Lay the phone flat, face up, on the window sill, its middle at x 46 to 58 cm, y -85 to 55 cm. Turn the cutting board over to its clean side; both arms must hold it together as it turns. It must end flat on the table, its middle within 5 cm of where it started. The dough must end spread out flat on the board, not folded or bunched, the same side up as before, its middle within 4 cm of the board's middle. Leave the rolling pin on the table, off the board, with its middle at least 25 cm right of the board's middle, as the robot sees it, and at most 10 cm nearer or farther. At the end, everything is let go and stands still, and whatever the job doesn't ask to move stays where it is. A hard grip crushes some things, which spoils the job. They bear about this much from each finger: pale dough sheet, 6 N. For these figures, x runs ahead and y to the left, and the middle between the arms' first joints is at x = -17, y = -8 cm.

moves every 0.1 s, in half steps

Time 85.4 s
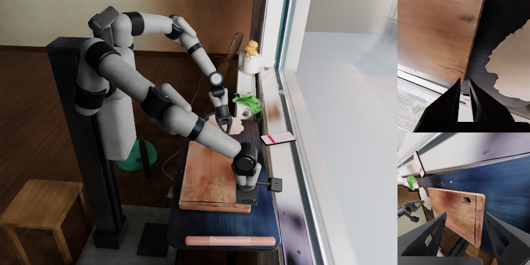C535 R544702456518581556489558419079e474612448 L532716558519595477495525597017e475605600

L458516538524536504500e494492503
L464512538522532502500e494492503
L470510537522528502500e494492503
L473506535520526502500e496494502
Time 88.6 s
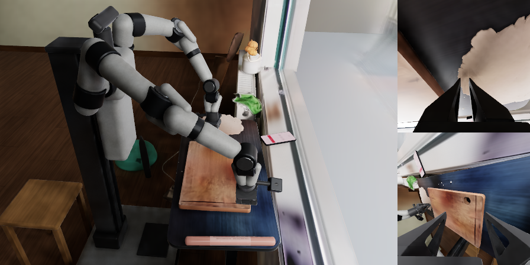C535 R544702456518581556489558419079e474612448 L519728572509600498530499595017e476608600

L503502494
L502502496500500498492
L502500498500500498492
hold
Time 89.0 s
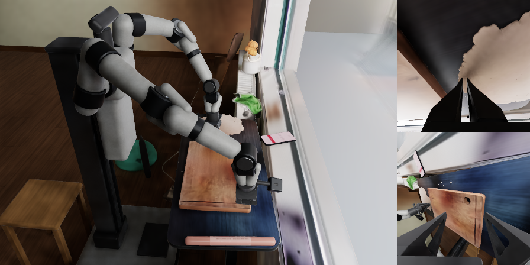C535 R544702456518581556489558419079e474612448 L520728572510599497530500596007e476608600

hold
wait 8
L500484500500500500510
L500468500500500500510
L502456502500500500506
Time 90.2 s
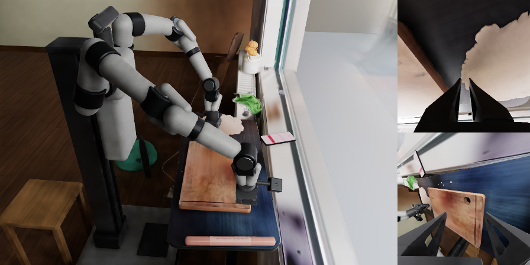C535 R544702456518581556489558419079e474612448 L520725570510599496531500595016e475607600

L505454506
L500474504
L500490504
L496500504
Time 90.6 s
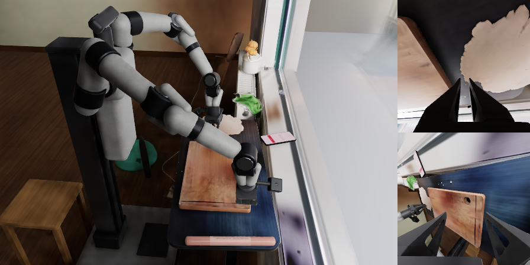C535 R544702456518581556489558419079e474612448 L521720570511599496531500595016e474603601

L494500505
L496500504
L494502505
L496502502
hold
